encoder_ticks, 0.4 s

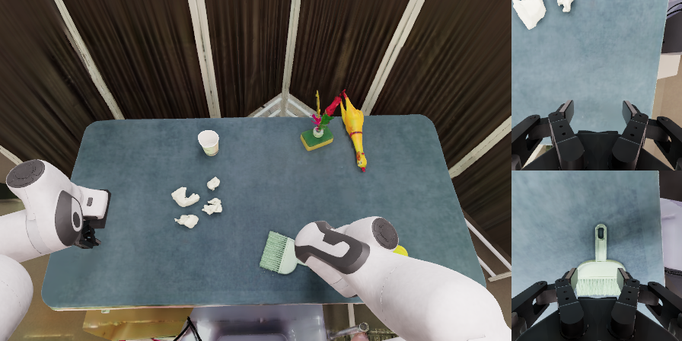R joints 19 -17 -11 -175 48 162 28, 302 -193 96, 11 30 -95, -94 34 0, 54. L joints 6 -19 20 -155 9 136 62, 354 412 194, 0 0 -100, -100 -2 0, 66. Camera 58 -17 1074, 47 -1 -88, -1 -100 0
2269,1859,1924,55,2596,3893,2367,54,2114,1830,2272,286,2152,3597,2753,66

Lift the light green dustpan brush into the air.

2320,1907,1846,59,2723,3917,2207,54,2114,1830,2272,286,2152,3597,2753,66
